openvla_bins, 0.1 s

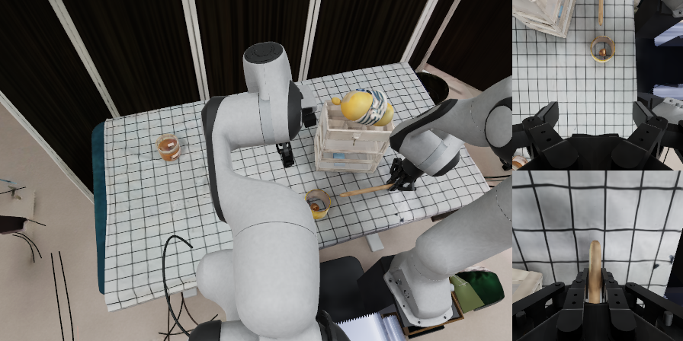R 476 50 1207, -27 54 80, 21 84 -50, 14. L 69 -53 886, 17 47 86, 23 83 -50, 85. Camera 1106, 0 -51 -86

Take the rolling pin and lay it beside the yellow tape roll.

128 129 129 128 128 128 1 128 128 128 128 128 128 254
